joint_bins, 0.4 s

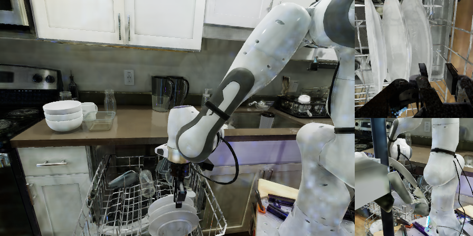R joints 27 5 -14 -149 18 150 -40, 411 104 -97, -7 11 -99, -60 79 13, 24. Camera 224 551 390, 40 -86 -33, -90 -44 6

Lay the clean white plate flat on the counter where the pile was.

125 139 134 129 138 137 121 73
